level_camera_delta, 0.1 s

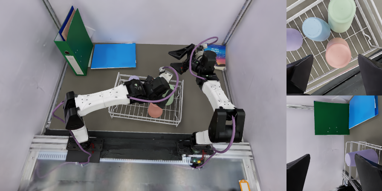R 148 678 581, -66 16 74, 22 98 -3, 86. L 67 749 397, 39 73 56, 81 2 -59, 86. Camera 970, 0 88 47, 100 0 0

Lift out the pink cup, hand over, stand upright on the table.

R500495501503499501500 L506498500502501498500
